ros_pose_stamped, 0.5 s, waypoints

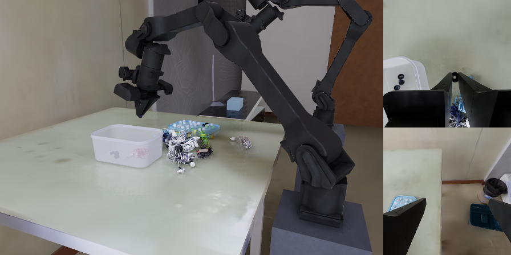R 355 -314 282, 76 -2 -65, -2 -100 0, 86. L 498 123 95, 32 -3 -95, -16 -99 -3, 8. Camera 27 793 280, 40 -87 -28, -91 -42 0
right_pose: {position: {x: 0.3549, y: -0.3139, z: 0.2823}, orientation: {x: 0.908, y: -0.008, z: 0.419, w: 0.005}}
right_gripper: {position: 0.0860}
left_pose: {position: {x: 0.4983, y: 0.1230, z: 0.0948}, orientation: {x: -0.983, y: 0.081, z: -0.163, w: 0.000}}
left_gripper: {position: 0.0081}

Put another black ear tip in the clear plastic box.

left_pose: {position: {x: 0.5058, y: 0.2372, z: 0.1151}, orientation: {x: -0.989, y: 0.073, z: -0.131, w: -0.007}}
left_gripper: {position: 0.0085}
